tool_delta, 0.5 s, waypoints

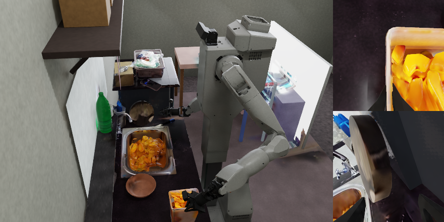R -47 1329 1927, -99 10 14, 17 40 90, 64. L 100 1241 934, -65 76 1, -11 -11 99, 4. Camera 1419, 0 56 83, 100 0 0

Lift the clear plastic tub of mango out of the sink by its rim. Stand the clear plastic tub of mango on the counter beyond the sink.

R501502501501500501502 L493496503501497501496
